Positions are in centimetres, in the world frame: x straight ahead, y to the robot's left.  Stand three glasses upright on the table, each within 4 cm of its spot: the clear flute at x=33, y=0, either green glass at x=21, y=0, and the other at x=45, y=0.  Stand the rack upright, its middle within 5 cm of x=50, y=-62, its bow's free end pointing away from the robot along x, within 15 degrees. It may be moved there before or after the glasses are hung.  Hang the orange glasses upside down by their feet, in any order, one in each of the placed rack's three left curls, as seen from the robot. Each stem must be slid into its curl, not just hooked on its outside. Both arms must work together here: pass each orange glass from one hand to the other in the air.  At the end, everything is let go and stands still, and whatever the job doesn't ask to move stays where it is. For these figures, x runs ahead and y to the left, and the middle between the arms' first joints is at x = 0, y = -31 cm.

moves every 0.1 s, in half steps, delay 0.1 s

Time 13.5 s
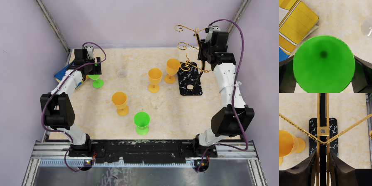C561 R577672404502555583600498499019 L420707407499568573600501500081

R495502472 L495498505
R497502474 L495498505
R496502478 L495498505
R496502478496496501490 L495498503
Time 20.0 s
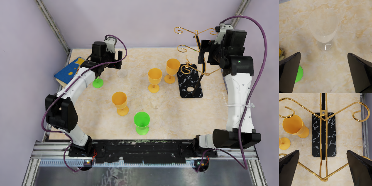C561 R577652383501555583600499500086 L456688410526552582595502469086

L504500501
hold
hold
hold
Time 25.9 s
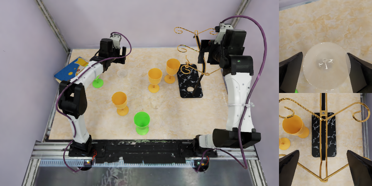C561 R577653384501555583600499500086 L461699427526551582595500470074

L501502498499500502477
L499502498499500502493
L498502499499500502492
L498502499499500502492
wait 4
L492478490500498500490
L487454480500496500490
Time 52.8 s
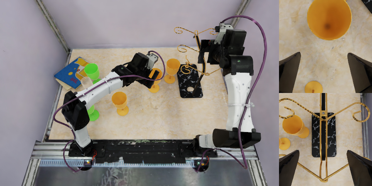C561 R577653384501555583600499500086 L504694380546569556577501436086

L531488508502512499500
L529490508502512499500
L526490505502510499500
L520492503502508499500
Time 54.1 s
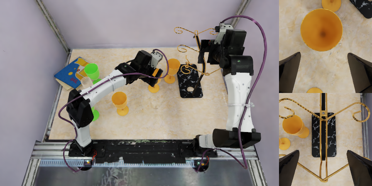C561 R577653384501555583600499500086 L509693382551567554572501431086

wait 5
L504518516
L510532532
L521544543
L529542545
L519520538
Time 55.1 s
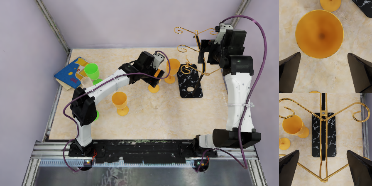C561 R577653384501555583600499500086 L512699384550569552571501430086

L517508538505498495500
L515498537506498493500
L519500538506498493500
L514506533504498495500
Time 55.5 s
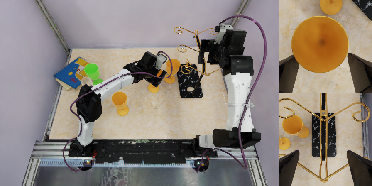C561 R577653384501555583600499500086 L515703388550570552571501430086

L509508527
L506504524
L506500524505496495500
L508500525505496495500
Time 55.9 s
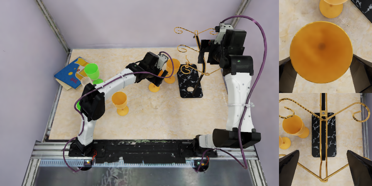C561 R577653384501555583600499500086 L517706390550570551571501429086

L507500527505496495500
L506502524503496497500
L502498521
L499494518
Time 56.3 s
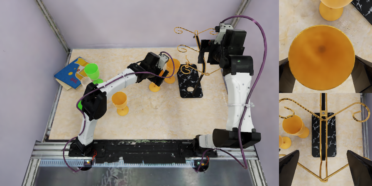C561 R577653384501555583600499500086 L519708391550569552571501429086

L496490515
L494490513
L494490513
L494490513
L494490513
L497492512
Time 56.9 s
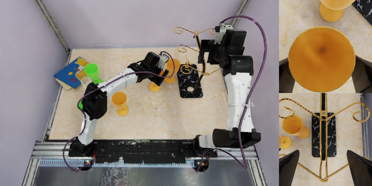C561 R577653384501555583600499500086 L519708392550569552571501430086

L500492508
L501494504
hold
hold
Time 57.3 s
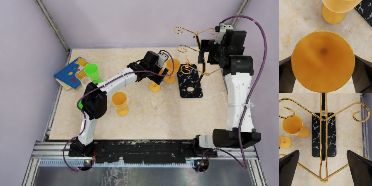C561 R577653384501555583600499500086 L519707394551568553572501430086

hold
hold
L499502498500500500485
L501502498500500500485
L501502498500500500489
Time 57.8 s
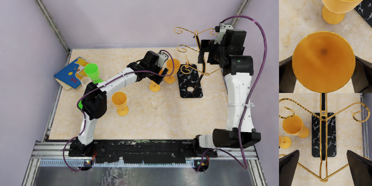C561 R577653384501555583600499500086 L519707394551568553572501430083

L499502498500500500490
L501502498500500500490
L501502498500500500490
hold
L499504498
L499504496
L499504496
L499504496
L499502496
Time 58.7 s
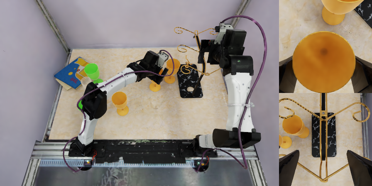C561 R577653384501555583600499500086 L519707394551567554572501430082

L499502496
L499502496
L497502497
L497502497
L497502497
L497502495
L497502497
L497502497
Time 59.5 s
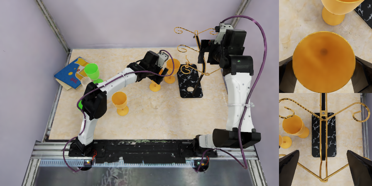C561 R577653384501555583600499500086 L519707394551567554572501430082

L497502497
L497502497
L497502497
L497502497
L497502497
L497502497
L497502497
L497502497
L497502497
L499502498
L499502498
R473498509499502510500 L490478497498500499490
R445496520501504519500 L482456499497498495490
R438494522502504523500 L480448499497498495490
R427490532503508528500 L463434506496494484490
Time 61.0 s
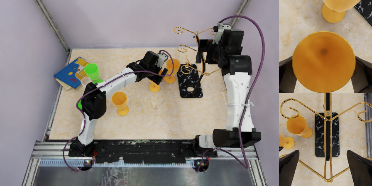C561 R572653384498556583600503501086 L517707393550569552572500431082

R430484537504514530500 L450422515497490472490
R420476542507516535500 L438410520498488462490
R439478535507514529500 L455418519503490466490
R442480536506516531500 L463416521504490462490
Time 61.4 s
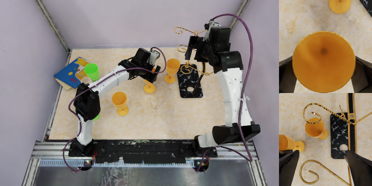C561 R560653388491556582599516500086 L507702392550571550576492436082

R441480536508518533500 L469418521505492458490
R429478539509518536500 L462422519501492457490
R425482540510518540500 L448412525502490453490
R429484541509520542500 L444398530505488450490
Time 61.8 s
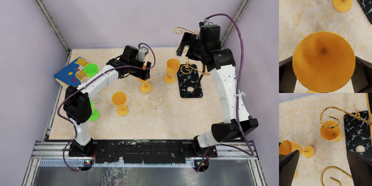C561 R550653391487554583595530495086 L497697392554567550579479443082

R438484537508520539500 L456402525507490452490
R441494536508522539500 L459402522505490452490
R439504533505522541500 L459404520505490450490
R448512531504520538500 L464416517504492455490
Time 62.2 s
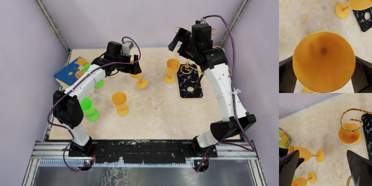C561 R539651395483549586588547491086 L485689394559560554580463453082

R446514531503520540500 L456412517504492454490
R444512532504522545500 L455406519505492452490
R451510528504520538500 L467416516508494457490
R445512528505520543500 L460412516506492454490
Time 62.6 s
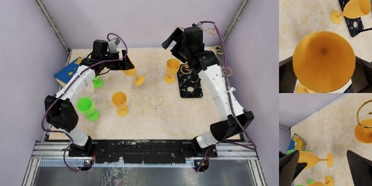C561 R531653397481545587577562485086 L475682395564552557576447463082

R444512532504522547500 L461408514505490452490
R435520534505522551500 L457408513502488447490
R429520532506522555500 L455408515503484445490
R430522535507522558500 L470412512503484443490
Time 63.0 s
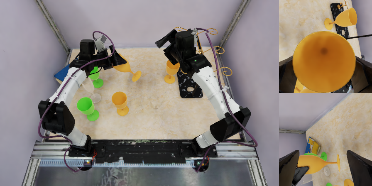C561 R521656399478540589561577481086 L466675396566544561568431475082

R432520535506522560500 L480418513503484443490
R437518535508524560500 L492424514503484443490
R442516532509522558500 L496428515506484448490
R458510526508518546500 L500432516511488459490
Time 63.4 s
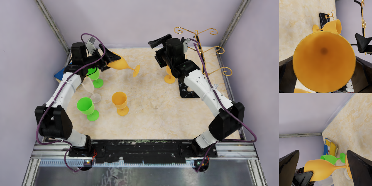C561 R511660402476533591538590478086 L462671396567533566552415490082

R465506523507516541500 L502430517512490462490
R471502523506516537500 L499430518513488466490
R472506519506514533500 L496436515513488468490
R475514516503512526500 L494442515515488475490
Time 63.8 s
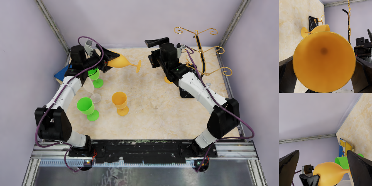C561 R505661405476526593519596478086 L462669396567526570538407498082

R480518513502510521500 L493442517516486473490
R482518512501510519500 L490444520514484473490
R483518510502508517500 L490444520512482470490
R485518508501508513500 L491444518515486475490
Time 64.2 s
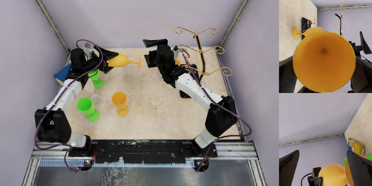C561 R501661406476522595508598480086 L462668396565521573527404504082

R490520506500506508500 L491440518514482473490
R495518505499506504500 L491438516513480468490
R497518503 L492438514511480468490
R497520503 L494440515512482470490
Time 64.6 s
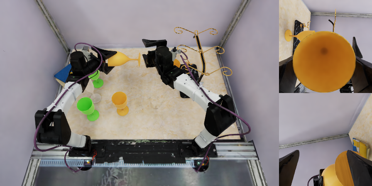C561 R500661407477520595503598480086 L460667397561517577514402510082

R497522503 L498440516516488479490
R497522503 L501444513520492487490
R498516501 L504448509521496491490
R500506500 L504452507522498496490
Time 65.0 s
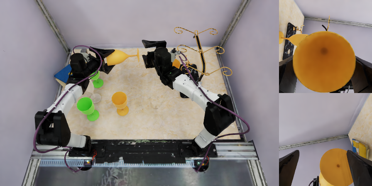C561 R500663407478521595503598480086 L459665398557514581505401514082

L505452505521500498490
L507452506521500498490
L505456505521500498490
L503460505517500498490
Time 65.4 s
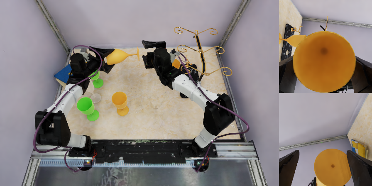C561 R500664407478521595503598479086 L459664399557511581503401512082

L501468504515500500490
L499478504508500500490
L499484502
L499488502
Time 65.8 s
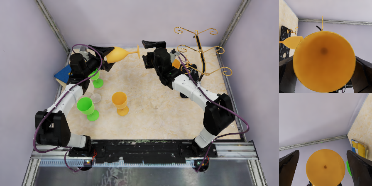C561 R500664407478521595503598479086 L460661399557507582503400506082

L499490502
L499494502
hold
L500504500
